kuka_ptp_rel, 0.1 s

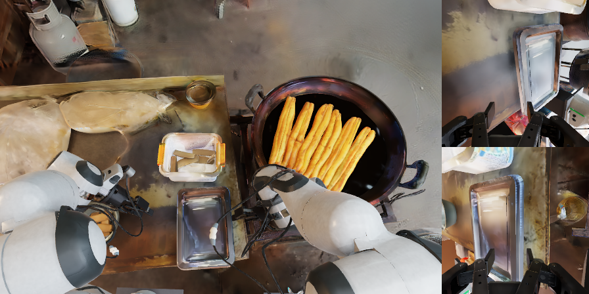R joints 40 0 -26 -161 72 140 -57, 311 -67 101, -7 61 -79, 7 -79 -61, 56. L joints -21 3 44 -150 -33 117 55, 311 269 130, -22 -60 -77, -4 -79 62, 56. Camera 69 -6 1148, 45 2 -89, 3 -100 0

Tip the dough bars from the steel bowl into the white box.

R: PTP_REL {A1 -0.77, A2 -1.22, A3 -0.39, A4 -0.41, A5 -2.12, A6 -0.17, A7 1.12}
R: GRIP(55.8)
L: PTP_REL {A1 1.33, A2 0.72, A3 0.79, A4 2.51, A5 2.02, A6 -1.52, A7 1.84}
L: GRIP(55.9)
